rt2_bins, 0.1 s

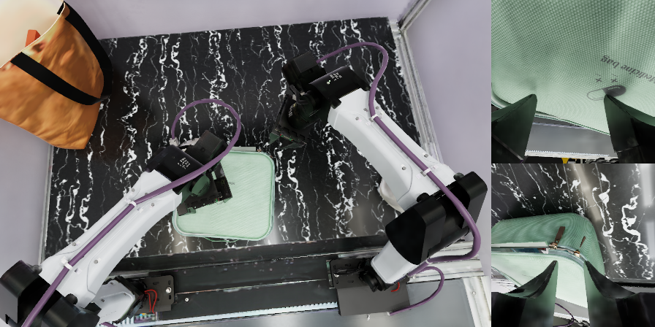R 345 -95 128, 9 24 -97, -41 -87 -26, 29. L 209 97 101, 1 1 -100, 25 -97 -1, 75. Camera 146 3 768, 22 -2 -97, -9 -100 0

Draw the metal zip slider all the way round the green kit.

0 128 128 127 124 131 115 166 128 128 128 128 128 129 34
